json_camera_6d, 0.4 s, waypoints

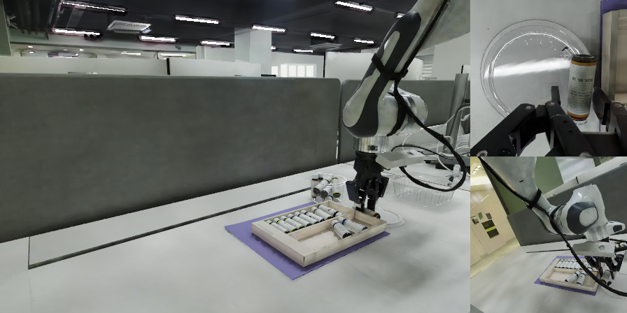R 361 149 804, 2 98 19, -90 10 -42, 34. Camera 350, -1 -98 -22
{"arm": {"position": [0.361, 0.149, 0.804], "rotation": [0.434, 0.165, -0.886, -0.901, 0.097, -0.423], "gripper": 0.034}}

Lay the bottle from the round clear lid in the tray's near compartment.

{"arm": {"position": [0.358, 0.149, 0.806], "rotation": [0.418, 0.189, -0.888, -0.908, 0.106, -0.405], "gripper": 0.034}}
